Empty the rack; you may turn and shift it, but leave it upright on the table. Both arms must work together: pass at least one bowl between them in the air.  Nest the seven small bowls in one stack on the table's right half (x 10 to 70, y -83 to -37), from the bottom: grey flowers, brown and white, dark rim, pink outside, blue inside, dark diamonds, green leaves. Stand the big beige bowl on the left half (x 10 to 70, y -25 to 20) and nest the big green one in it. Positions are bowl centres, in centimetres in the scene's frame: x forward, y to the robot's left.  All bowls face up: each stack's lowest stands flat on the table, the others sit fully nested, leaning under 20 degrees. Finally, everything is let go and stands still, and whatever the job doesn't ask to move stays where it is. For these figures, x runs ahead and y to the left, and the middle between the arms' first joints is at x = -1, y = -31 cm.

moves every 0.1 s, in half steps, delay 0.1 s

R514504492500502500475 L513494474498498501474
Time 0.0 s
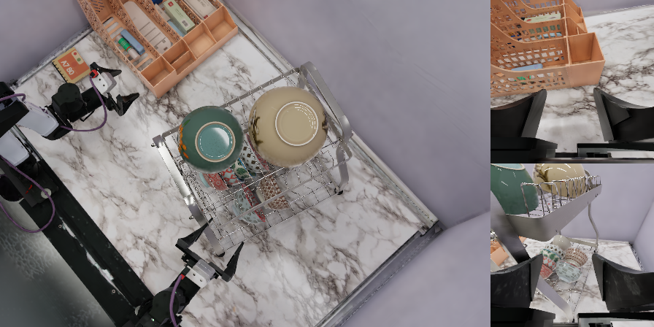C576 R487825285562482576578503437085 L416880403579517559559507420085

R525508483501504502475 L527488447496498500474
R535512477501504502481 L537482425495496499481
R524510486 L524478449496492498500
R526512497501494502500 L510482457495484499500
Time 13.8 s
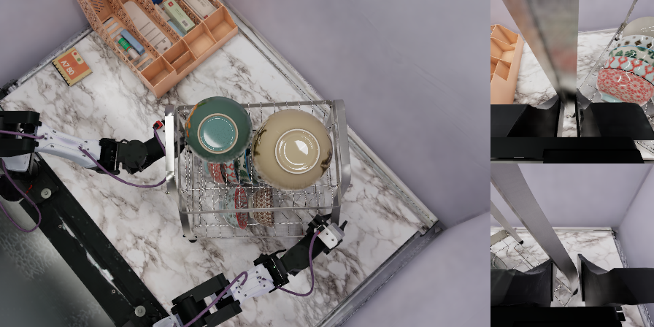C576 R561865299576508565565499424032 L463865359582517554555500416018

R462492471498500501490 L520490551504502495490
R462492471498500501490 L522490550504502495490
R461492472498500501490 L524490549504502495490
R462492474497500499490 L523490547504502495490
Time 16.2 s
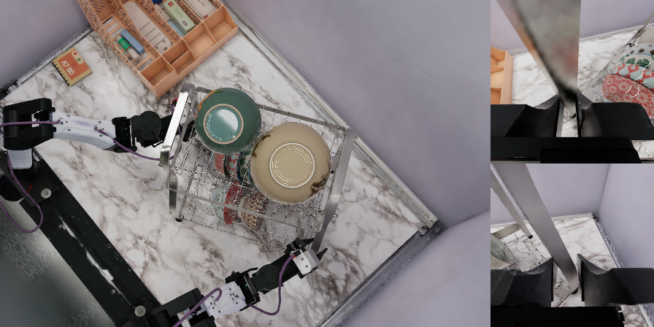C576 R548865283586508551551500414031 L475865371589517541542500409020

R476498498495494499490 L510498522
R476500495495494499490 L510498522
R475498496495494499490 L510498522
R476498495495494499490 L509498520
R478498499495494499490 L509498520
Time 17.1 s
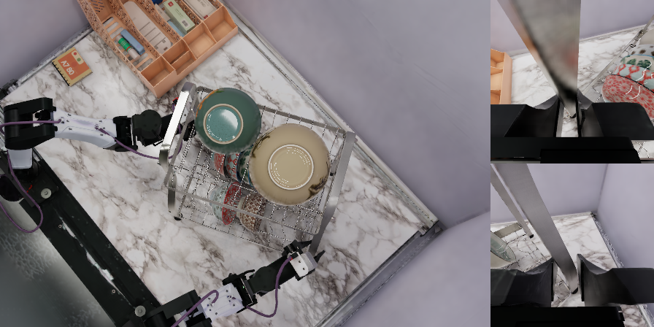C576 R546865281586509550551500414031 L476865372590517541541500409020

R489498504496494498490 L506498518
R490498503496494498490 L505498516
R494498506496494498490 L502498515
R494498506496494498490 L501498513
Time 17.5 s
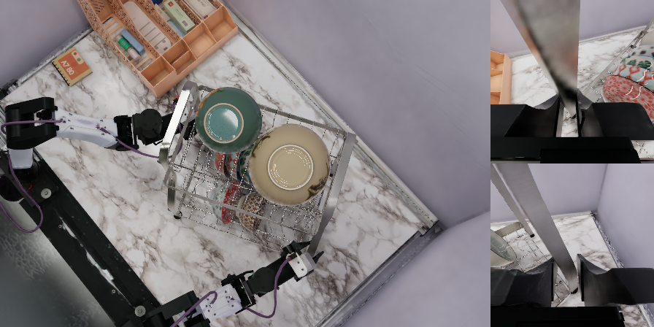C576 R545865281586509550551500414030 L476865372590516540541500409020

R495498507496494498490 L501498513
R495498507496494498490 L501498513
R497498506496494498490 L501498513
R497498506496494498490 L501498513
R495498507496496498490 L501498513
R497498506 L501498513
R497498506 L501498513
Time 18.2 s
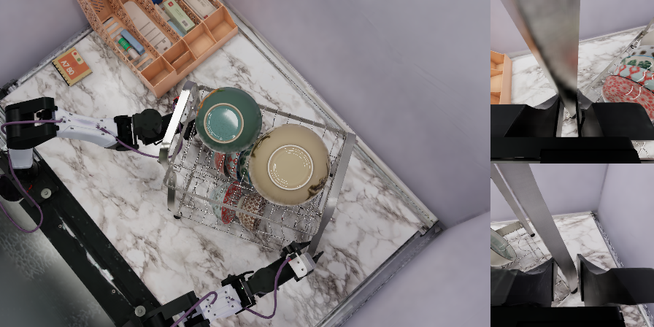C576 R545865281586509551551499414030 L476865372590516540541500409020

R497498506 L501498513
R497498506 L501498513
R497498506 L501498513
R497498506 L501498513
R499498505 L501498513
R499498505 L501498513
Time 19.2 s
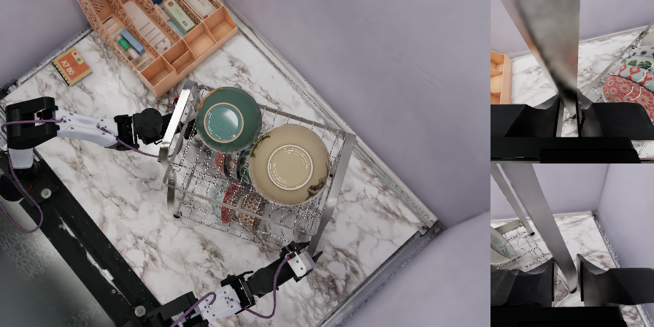C576 R545865281585510551552497415029 L477865373590516540541500409020

R487490489503514498490 L517490518501504497490
R486490485503518498490 L519490517
R486490480505522497490 L524490514501508497490
R500500500500500500490 L500500500500500500490
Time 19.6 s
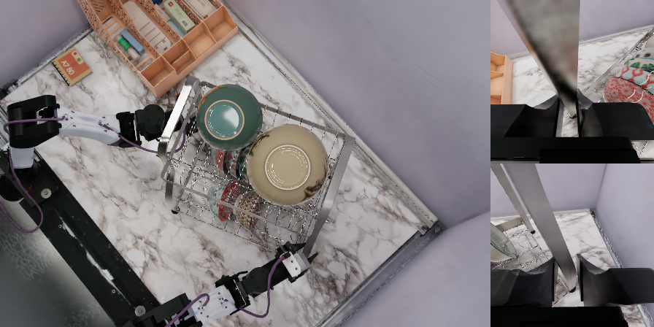C576 R542865280586511549550496414029 L478865375590516540541500409020

R500500500500500500490 L500500500
R505500501 L494500494
R505498501 L494500494
R505498501 L494500494
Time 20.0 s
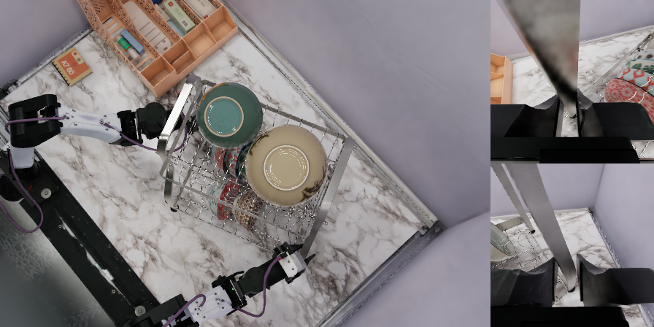C576 R540865279587511548548495413028 L479865376590516540540500409020

R505498501 L494500494500500500540
R505500501 L494502494500500500540
R505500501 L496500493500500500534
R505498501 L500494488
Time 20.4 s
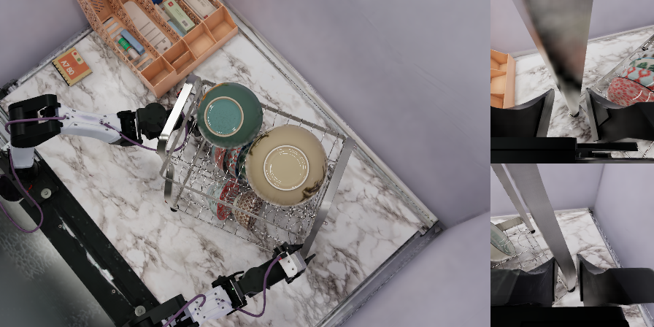C576 R540865279587511548548495413028 L477866377589518543543501410058

R505498501 L505488485500506496500
R505498501 L505486485500508496500
R505498501 L507486484500506496500
R505498501 L506484487501506495500
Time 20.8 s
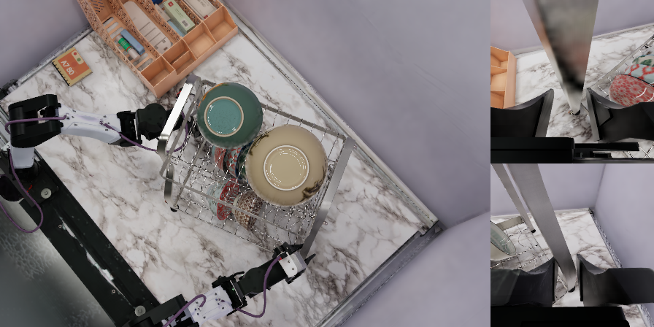C576 R540865279587511549549495413028 L477867377588519543544501410059

R505498501 L506484490501504495500
R505498501 L504484495501504495500
R505498501 L504484495
R505498501 L481482488
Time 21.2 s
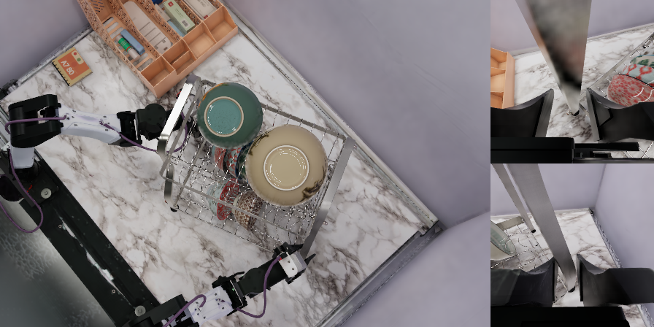C576 R540865279587511549549495413028 L477867376589518542542500409059

R504498502 L457480478
R504498502 L436478470
R505498501 L432464466
R504498502 L433460460498496492500
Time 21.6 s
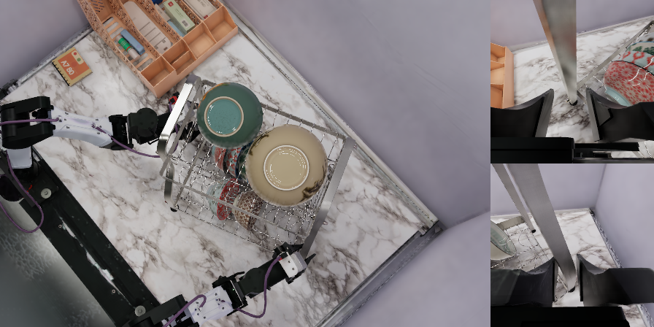C576 R540865279587511549550495413028 L471867372590520539540501408059

L429468458497492495500
L439478464495490496500
L438488465496488498500
L435496464496486500500
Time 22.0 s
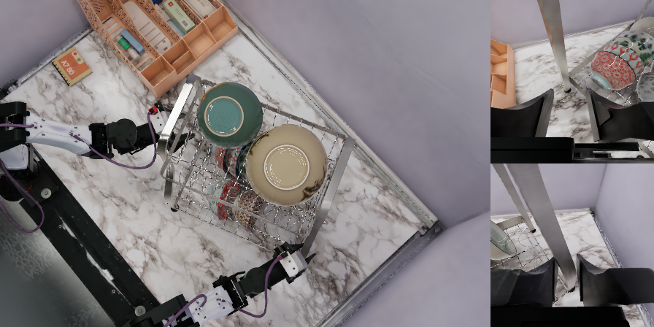C576 R541865279586511549550495414028 L461862363591517538538498408059

L427502459495486503500
L427498454495484503500
L428500452496484505500
L427508454495482507500
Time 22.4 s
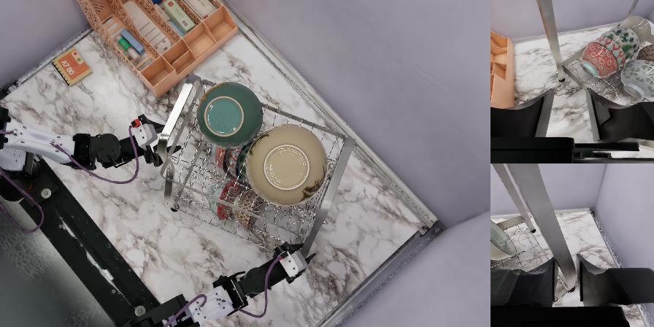C576 R541865279586511549550495414028 L452860355591516538539496408059

L429516453497482511500
L431520452500480512500
L432520451501480513500
L433524453504480514500
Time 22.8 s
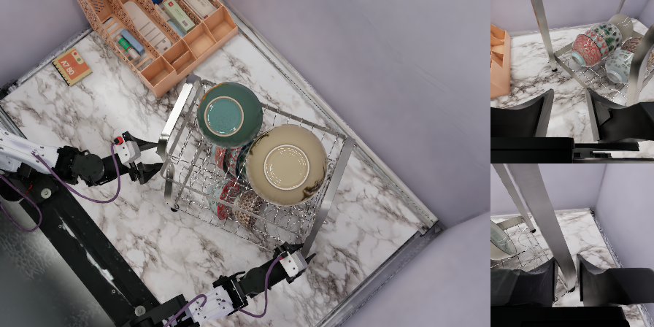C576 R541865279586511549550495414028 L444858342591516539540493409059

L434526455507478512500
L437526456509478511500
L449528451510476510500
L461526453514472508500
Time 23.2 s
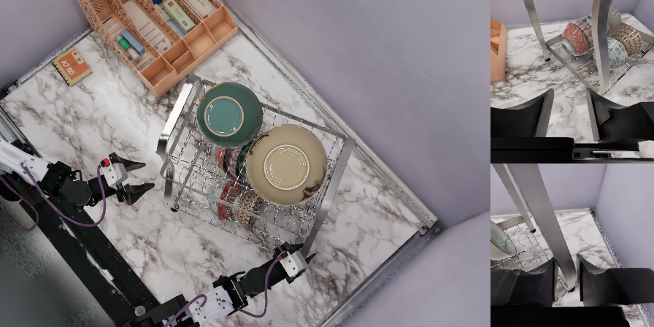C576 R541865279586511549550495414028 L435859327590517539541493409059

L475520457515470505500
L487510478514472504500
L499506491512472500500
L508506498512472500500
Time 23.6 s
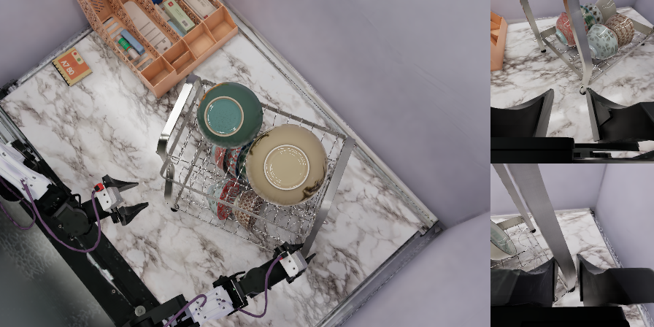C576 R541865279586511549550495414028 L431861317588517544545496411059

L516510491512474500500
L514510487513478502500
L508508493513482502500
L505506497513482502500
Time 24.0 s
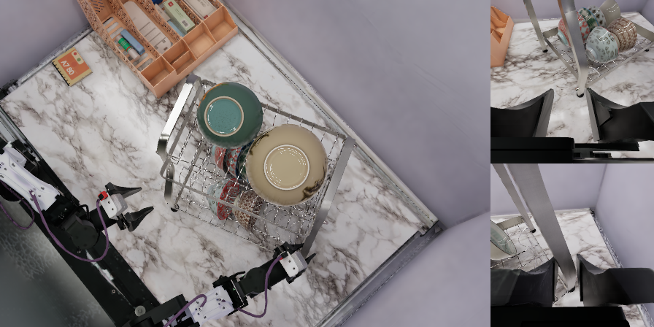C576 R541865279586511549550495414028 L434862313585515551552496415059

L504506500513484502500
L504506500513484502500
L504506500514486504500
L503506501514486504500
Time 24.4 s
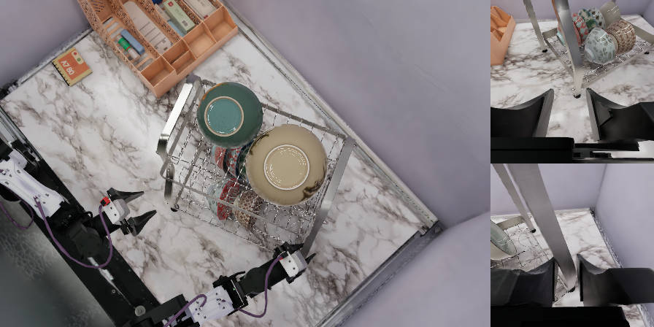C576 R541865279586511549550495414028 L436863311583514554555496417059

L502504503514488504500
L498506508514488504500
L495504512512490505500
L497504511512490505500
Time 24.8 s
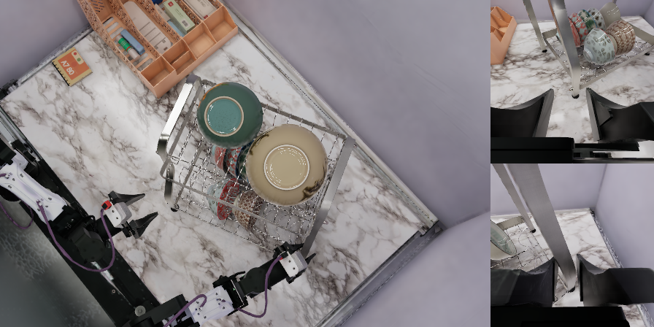C576 R541865279586511549550495414028 L436863310582513555556496417059

L496502509512490505500
L496502509512490505500
L496504509512492505500
L494506510509494504500
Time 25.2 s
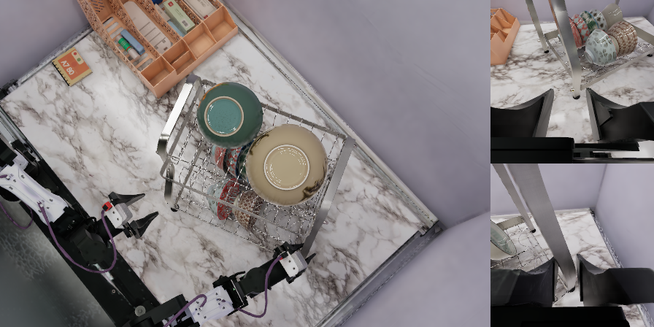C576 R541865279586511549550495414028 L437863310581512558558498419059

L495504507506498503500
L498500504
hold
L505500497
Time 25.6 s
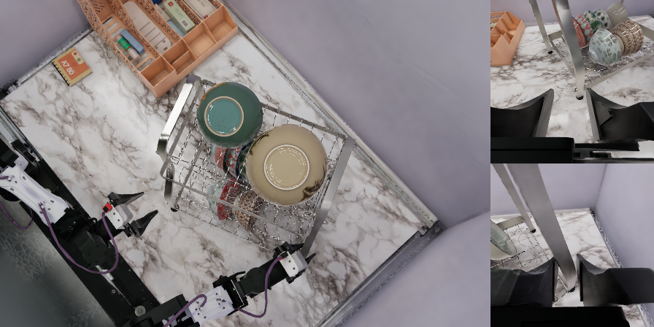C576 R541865279586511549550495414028 L436863311579511560560501420059

L517500490
L522500487
L521498485
L515496489
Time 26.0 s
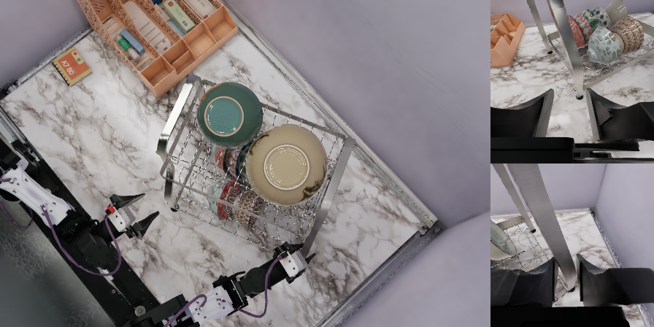C576 R541865279586511549550495414028 L437864310579511560560504420059

L510494494494502497500
L510494494494502497500
L509494495494502497500
L509494495494502497500
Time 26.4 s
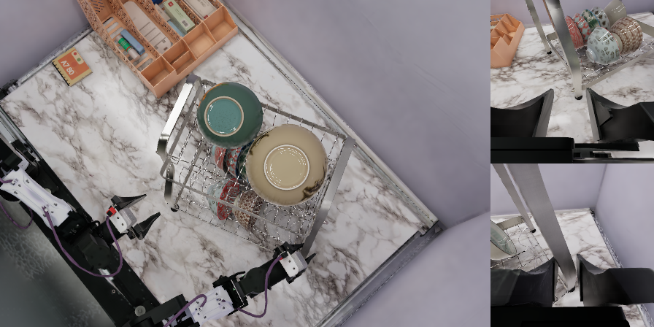C576 R541865279586511549550495414028 L438864310580511560560504420059

L507496496
L507498496
L505498497
L503500498
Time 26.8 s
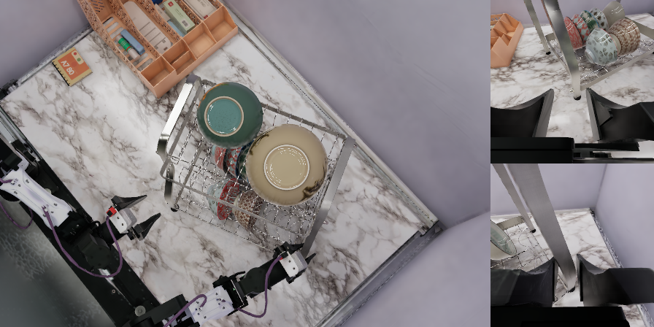C576 R541865279586511549550495414028 L438864309580511559559503420059

L504500500
L503498501
hold
hold
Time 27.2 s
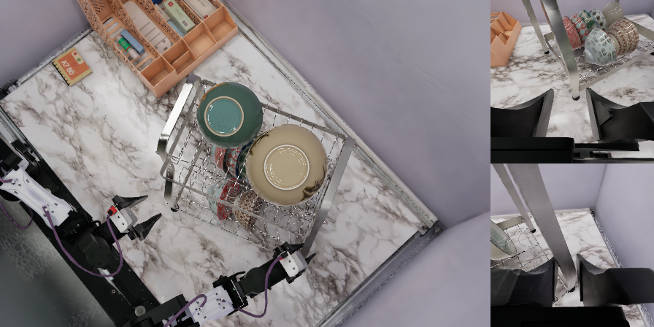C576 R541865279586511549550495414028 L439864309580512559559501419059

hold
hold
R502498499502502499517 L520496511499500498500
R502498499502502499517 L542492524497500495500
R507500500500508500515 L556494537
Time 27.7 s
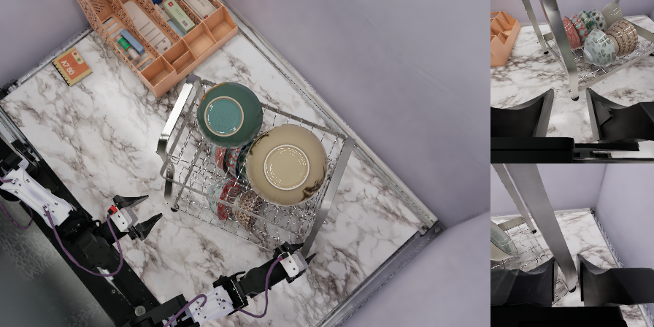C576 R541865281586511550551498414036 L440863310580512559559499419059

R514506487491520496500 L558502540503502501500
R520510483489526497500 L551514535508504507500
R522510482488530495500 L547518528509506508500
R517512481486524496492 L531514514509508508492
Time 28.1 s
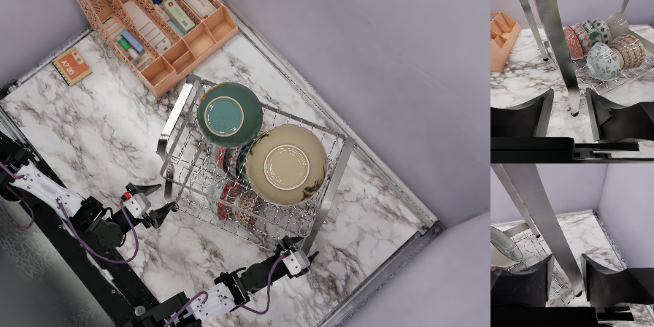C576 R542864283587510548548502412045 L448863317579511561562497421059

R510512478486518496492 L520508502506508506492
R506512478486514496484 L508502493505506504484
R500512484487508498484 L504502491504506502484
R499512487487506498484 L501504495504504502484
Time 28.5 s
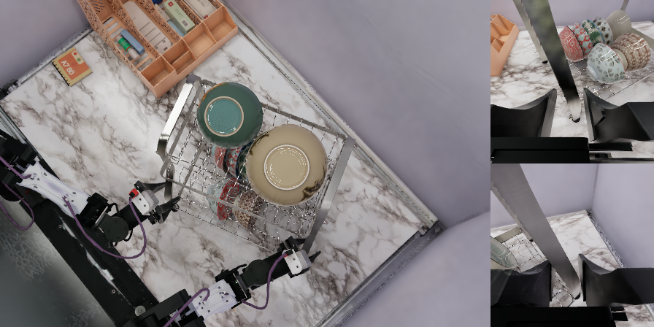C576 R544864282590509542542501409035 L451864319579511560560499420044

R498510489487506498484 L501504495505504504484
R498510489491506501484 L500506496503502505484
R498510489494506501492 L499508498502502503484
R498510489498506504492 L499508498502502503484
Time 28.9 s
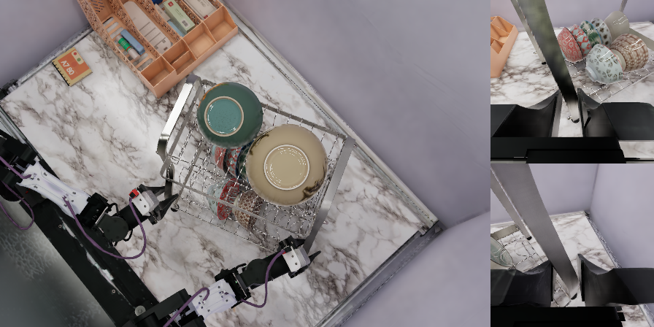C576 R544864281590509542542496409032 L452863319580511559560499420028

R498510492499504503492 L499508498502502503492
R498510492 L499508498502502503492
R498510492 L499508498502500503492
R498510492 L499506498
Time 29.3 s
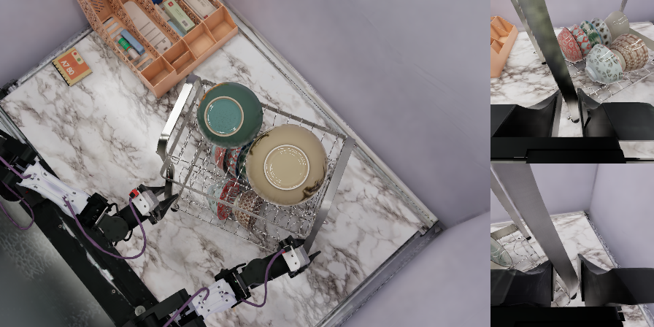C576 R544864281591509541542495409031 L452863319580511559560499420028

R498510492 L499506498
R498510492 L499506498
R498510492 L499506498
R498510492 L499506498
R498510492 L499506498
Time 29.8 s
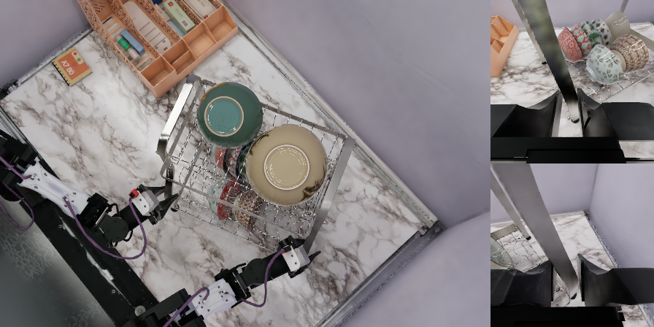C576 R544864281591509541542495409031 L452863319579511560560499420028

R498510492 L497506499
R495508491 L498504504
R492506491 L497502506
R488504491500504504490 L495500512
R484502488500506504490 L494498517502500503490
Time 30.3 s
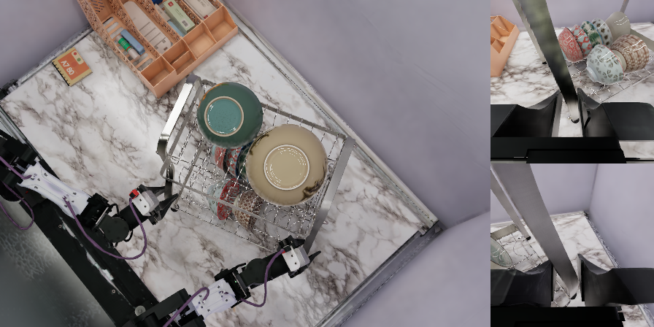C576 R544864281591509541542495409031 L452863319579511560561499420028

R477502488500506504490 L492498526502498503490
R471502487500506504490 L491498533
R468502489 L489498541502496503490
R465502492 L490498547502494503490
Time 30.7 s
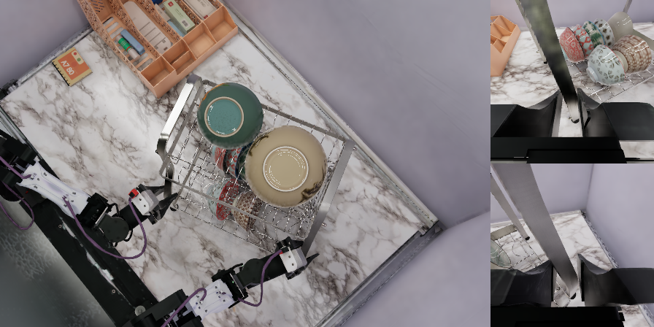C576 R542864279592509538538494408031 L451863319579511561561499421028

R463502496 L492498553502494503490
R461502500503498505490 L491498561502492503490
R460502503 L492498565504490502490
R460502507505496504490 L491498568504490502490
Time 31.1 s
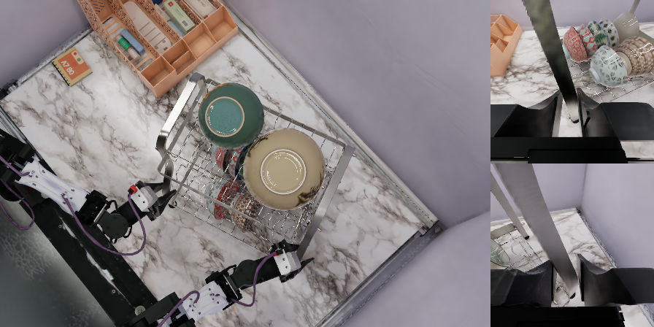C576 R539864277594510533534493406030 L450863322578512561562499421027

R459502510505494504490 L491498568504488502490
R459502512505492504490 L489498569504488502490
R457502513505492504490 L489498569504488502490
R456502516506490503490 L489498569504488502490
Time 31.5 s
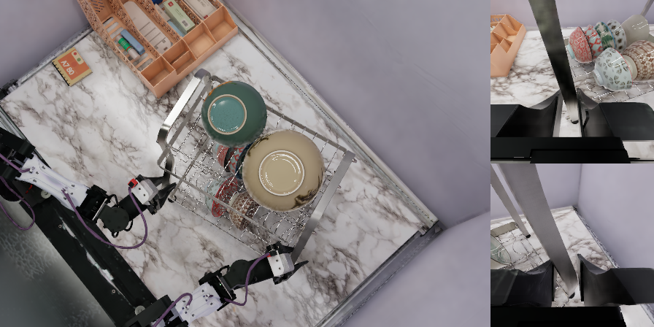C576 R536864275595510530530492405030 L450863326577511563564499423025

R455502519506490503490 L487498570504488502490
R456500521506490503490 L489498569504488502490
R455502522507488505490 L488498572504486502490
R456502523507488505490 L488498572504486502490
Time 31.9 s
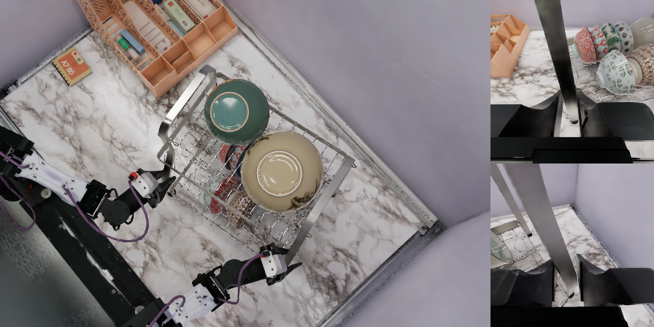C576 R532864274596510527527491404029 L450863331575512565565499424024

R455502526507486505490 L487498570504486502490
R457502525509486504490 L488498567504488502490
R460502526509488504490 L487498561504488502490
R464502526509488504490 L486498555504490502490
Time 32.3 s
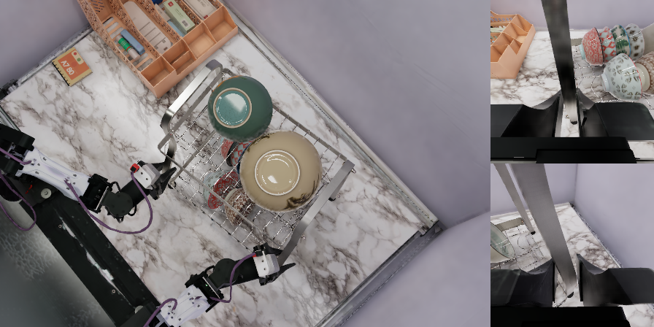C576 R528864274596510525526491404027 L450863337572512568569499427022

R468502525509486504490 L486498547504492502490
R471504526509486504490 L487500545504492502490
R469506527509486504490 L487502545504492502490
R469508527509486504490 L487502545504492502490
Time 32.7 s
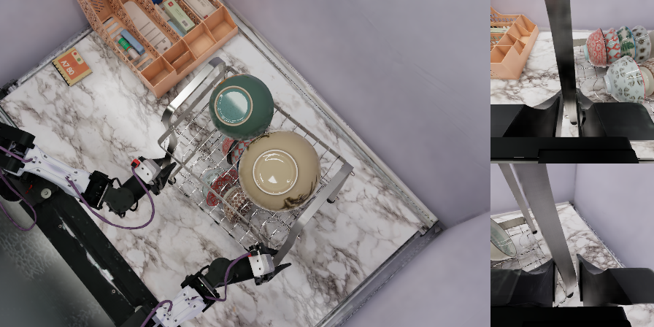C576 R526864274596510524525491404027 L450863339571512569570499429021

R471508526509486504490 L487504545504492502490
R474508527509484504490 L486504540502494503490
R478508526509484504490 L486504536502494503490
R478508526509484504490 L485504534502494503490
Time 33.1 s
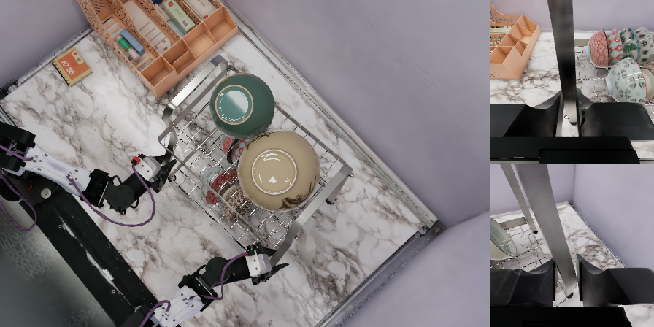C576 R524864274597509523524491403027 L450864341570511570571499429020

R481508527509484504490 L486504531502494503490
R481508527507484505490 L486504531502494503490
R481508527507484505490 L486504531502494503490
R481508527507482505490 L485504530504496502490
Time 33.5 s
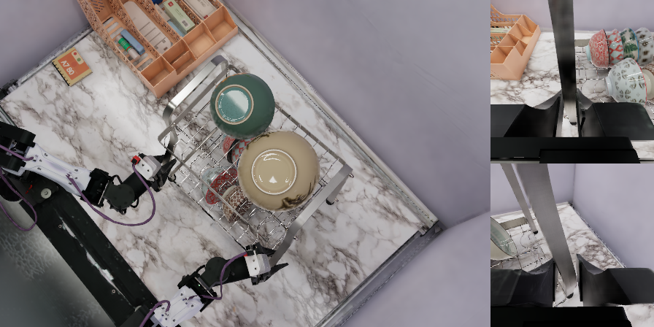C576 R524864274597509523524491403027 L450864342570511570571499430020

R483508526507482505490 L487504529504494502490
R483508526507482505490 L486504527505494504490
R487508526507484505490 L486504524504494507490
R487508526507484505490 L487504521504494507490
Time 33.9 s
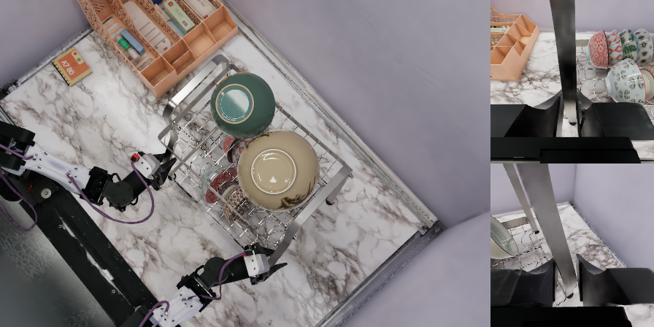C576 R523864274597509524524491403027 L450864343571511569570497429020

R489508525507486505490 L487504517506494506490
R490508522507486505490 L486502515505492504490
R490508522507486505490 L487502514505492504490
R491508521507486505490 L487502514505492504490
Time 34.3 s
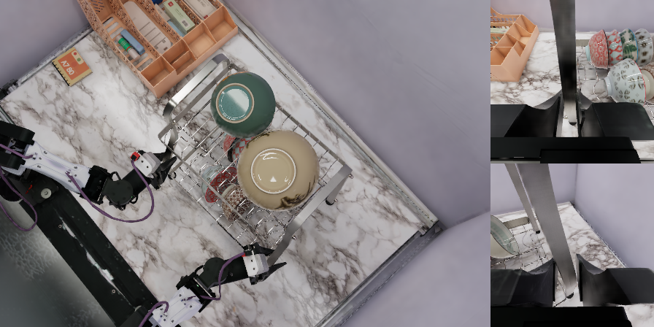C576 R523864274597509524525491404027 L450864343572511569570497428020

R491508521506488506490 L487502514505492504490
R491508521506488506490 L487502514505492504490
R491508521506488506490 L488502512505492504490
R491508521505488504490 L488502512505494504490
R493508520505488504490 L488502512505494504490
R493508520505488504490 L488502512505494504490
R493508520505488504490 L488502512505494504490
R493508520505488504490 L490502510505494504490
R493508520505488504490 L490502510505494504490
R493508520505488504490 L490502510505492504490
R493508520505488504490 L490502510505492504490
R493508520505488504490 L490502510505492504490
R493508520505488504490 L490502510505494504490
R495508519505490504490 L490502510505494504490
R490506519505488504490 L489502513505494504490
R489506520505488504490 L491500517505494504490
R482504520505488504490 L490498522505494504490
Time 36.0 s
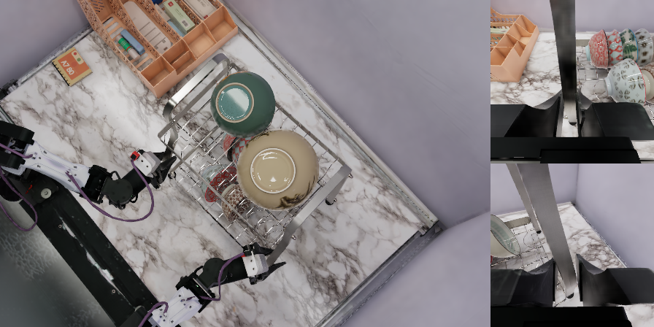C576 R522864275596509525526492404027 L450864344572511569570497428020

R477502520505488504490 L491496528504494502490
R472502519505490504490 L493496532502494503490
R472500516502490503490 L497494534
R472500512501494502490 L500494532
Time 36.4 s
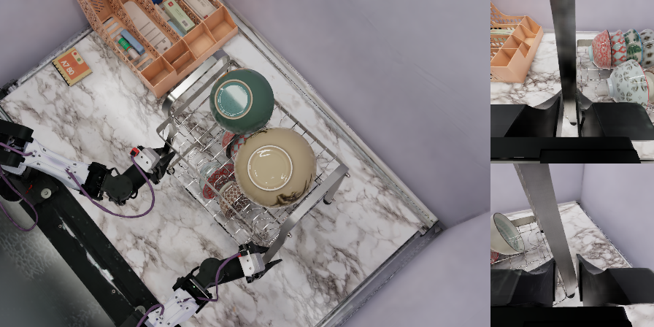C576 R519864277595509530530495405026 L449864347570512571571499430020

R472500507 L505494532
R471500503498498501490 L510494529
R474500499 L513494527
R475498493495502499490 L516494523497506495490
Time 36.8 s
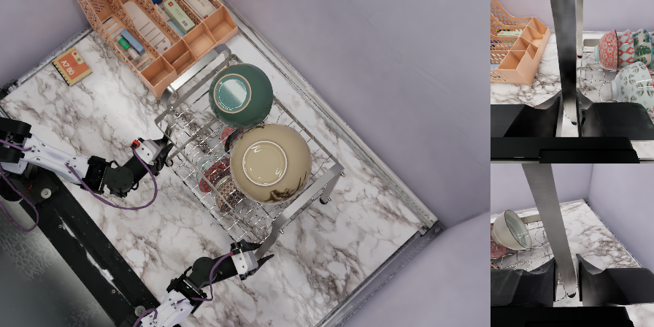C576 R514864279593510535536497407026 L448864354567512573574503432020

R479498491495504499490 L520494518496508493490
R480498489494506497490 L522494517495510491490
R480498486494508497490 L526494517494510490490
R482498485493510495490 L530494515491512489490
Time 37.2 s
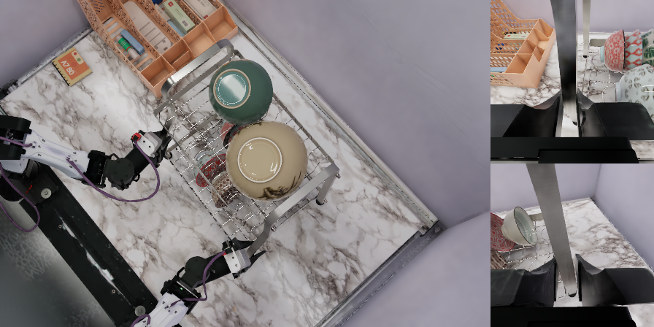C576 R508864282591510539540499408024 L447864359565512575575506434021

R481498483491510496490 L531494514491512489490
R484498481490512494490 L535494512490514487490
R484498481490512494490 L537494511489514485490
R486496480490514494490 L540494509488514484490
